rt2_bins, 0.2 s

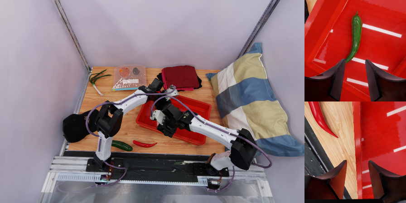R 190 -48 111, 16 44 -89, 94 -33 1, 45. L 359 -32 106, 18 -62 -76, -96 -27 -1, 42. Camera -166 32 995, 53 1 -85, 3 -100 1

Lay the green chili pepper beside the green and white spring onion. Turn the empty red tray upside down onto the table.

0 129 124 129 128 128 129 127 128 127 129 128 128 128 134
